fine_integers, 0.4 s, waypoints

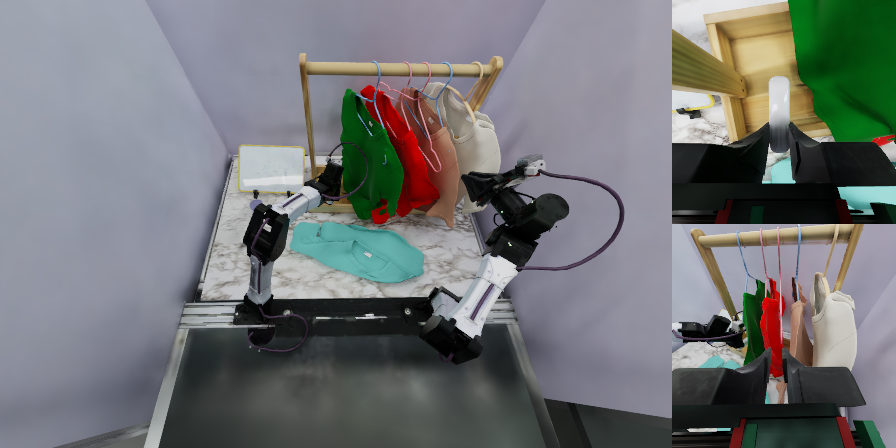R 269 -322 434, 91 40 10, 40 -92 -2, 19. L 466 51 95, 70 -13 -70, -18 -98 0, 29. Camera -165 44 952, 49 -1 -87, -2 -100 0
26904,-32192,43427,-18812,-3708,-20732,1949,46623,5112,9501,28206,-2586,11832,2878

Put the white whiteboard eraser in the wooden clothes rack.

26884,-32175,43435,-18810,-3711,-20734,2040,47467,5163,10978,27967,-2257,12658,1178
